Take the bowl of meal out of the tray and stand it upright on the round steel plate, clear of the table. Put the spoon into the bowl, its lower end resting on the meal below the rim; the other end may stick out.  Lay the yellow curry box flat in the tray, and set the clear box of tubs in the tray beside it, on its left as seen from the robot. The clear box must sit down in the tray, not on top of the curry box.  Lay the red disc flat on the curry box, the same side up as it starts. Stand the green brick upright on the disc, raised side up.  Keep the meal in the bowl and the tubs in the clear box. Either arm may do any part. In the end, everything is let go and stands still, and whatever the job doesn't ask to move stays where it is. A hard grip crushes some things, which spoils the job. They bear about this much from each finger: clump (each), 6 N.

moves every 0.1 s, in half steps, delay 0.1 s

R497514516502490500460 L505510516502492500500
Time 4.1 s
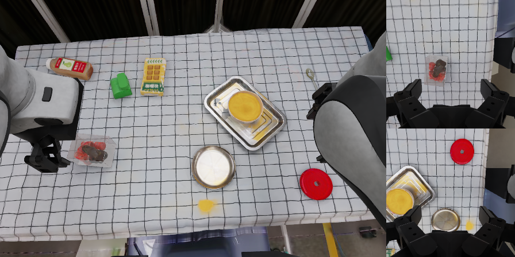C568 R562621294501600498504498400085e565536176 L436621291499600501502501400085e440536172

R496530530504480500460 L510520533502484500500
R493548548506468500460 L519536553502474500500
R493566556506462502460 L528550570502466500500
R495566552504464502460 L528552570500466500500
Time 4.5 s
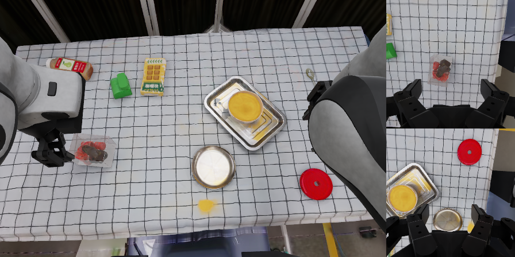C568 R560625299501600502514502401054e565534181 L438623297498600505511505401085e440534177

R497568554504462502468 L529554576498464500500
R497568556506460500478 L527554580498462498500
R497562552506462500487 L525548576500464498500
R495564552506460500500 L527550580500462498500
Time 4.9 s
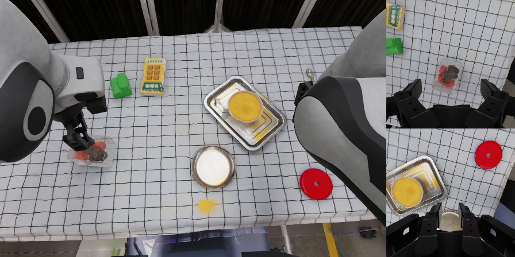C568 R560632306498600505529505404024e567531189 L441629306497600506526507404085e442531187

R495566556506458500500 L529552582500460498500
R497560552506462500500 L527548578500462498500
R497564556506460502500 L527552580500462500500
R494564560506460504500 L527554584500460500500
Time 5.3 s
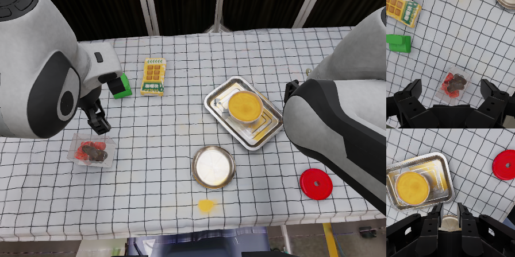C568 R559641313497600508546509412022e567529200 L445636316496600508543508410085e443528201

R492558558504462504500 L523552578500464502500
R490562562504462506500 L523554582500464504500
R490564564504460506500 L523556586502462504500
R490560560504464506500 L521552581502464504500
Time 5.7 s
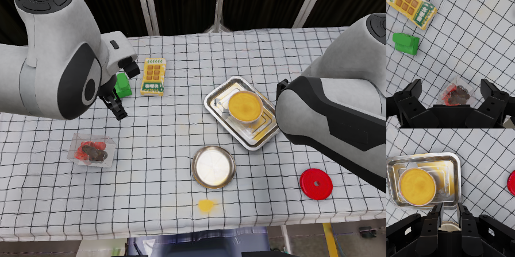C568 R558649321492599511563513424022e567528213 L449643328494599508560510421085e443528216

R492566562504462506500 L523554584502464502500
R492568562506462506500 L525556586500462502500
R492566558506464504500 L523554582500464502500
R495570554504464504500 L525556586500464504500
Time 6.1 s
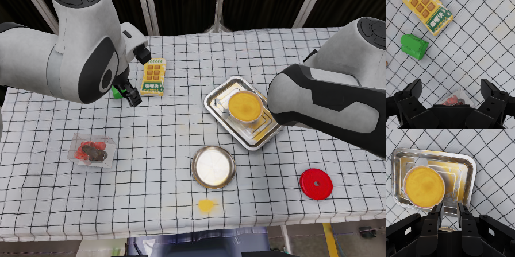C568 R556656328487599511574517435022e565529224 L452648337491599508572512431085e442530228

R495574550504462504500 L527558588502462504500
R495570546504466504500 L527556582502466504500
R500552536504476502500 L531558584502464504500
R500532524502486500500 L533560586502462504500
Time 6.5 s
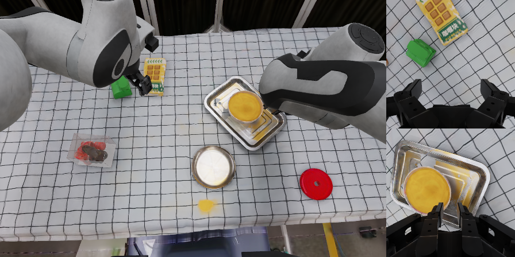C568 R556665333483598510583520448022e562531236 L454655348488599508582514445085e441535242

R499516516502492500500 L529554580500464504500
R497506510 L527558582500464506500
R496502508 L523560584498462508500
R496504506 L521556577498464508500
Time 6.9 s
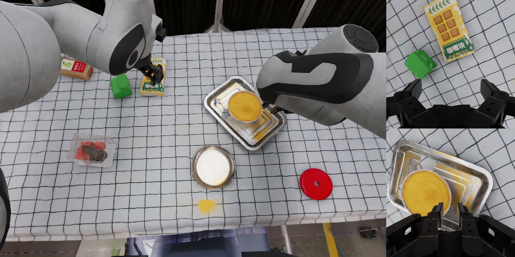C568 R556668335482598510585520451022e561533240 L459662358487599508591515461085e441541254

R496504504 L521558577498464508500
R498506502 L520558571498466508500
R500506502 L516554565498468508500
R502504502 L513548555498474508500
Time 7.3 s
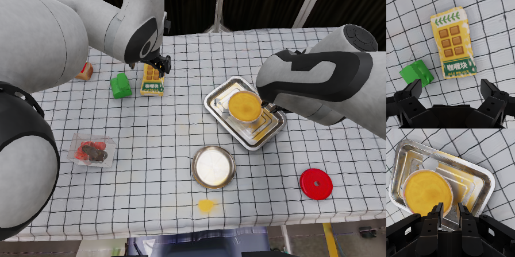C568 R555668335482598510585521452022e561533240 L462669368485599506596516477085e444549264

L509542545498478508500
L506538536498482508500
L504532528498484508500
L503528522498486508500
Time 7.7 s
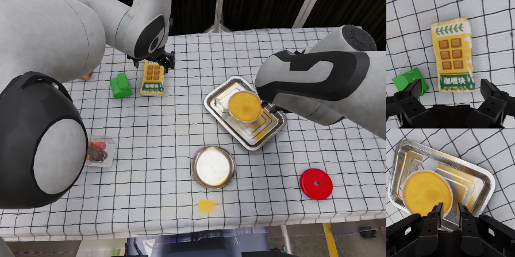C568 R555669336482598510586521453022e561533241 L464674374483599504598517486085e446556270

L501526518498488508500
L501524516498488508500
L501522514498488508500
L501522514498488508500
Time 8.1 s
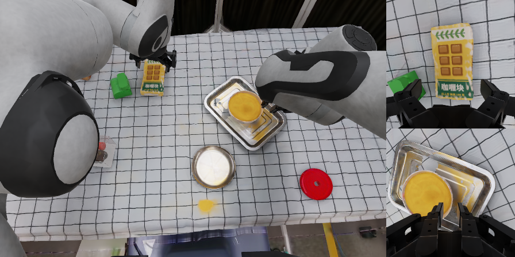C568 R556669336482598510586521452022e561533241 L465677376482598503598518491085e447560273

L501518510498492506500
L500514508498494506500
L498510504496496506500
L498508502496496506500
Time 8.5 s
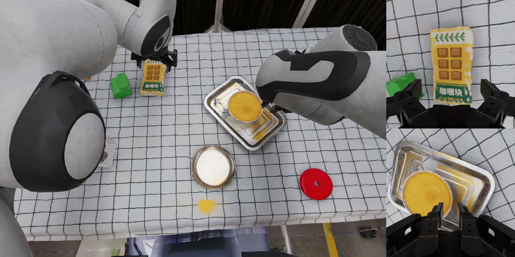C568 R556668336482598510585521452022e561533241 L465679378482598502598518494085e448562275

L498506502498498506500
L500506500498498506500
L500506500
L500506500
